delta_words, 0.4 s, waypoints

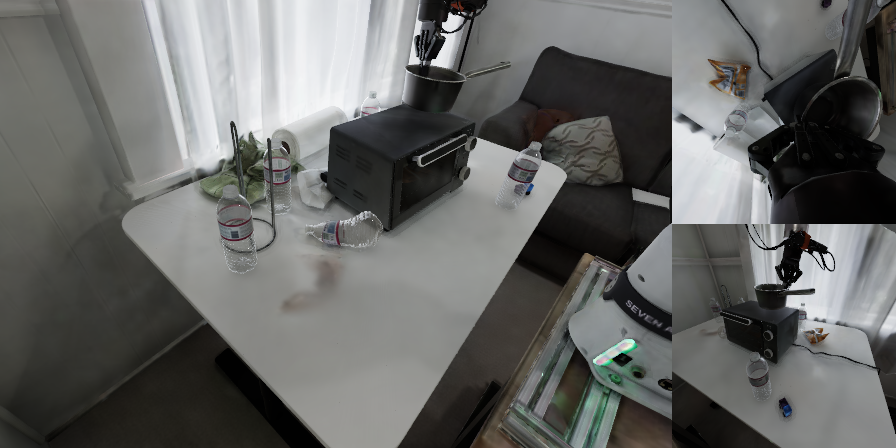R 251 226 942, 0 98 -18, 21 -18 -96, 5. Camera 530, 4 63 77, 100 -7 0

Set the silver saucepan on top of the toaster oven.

R left 49 up 8 near 32 tipaway 1 tipright 2 close 5
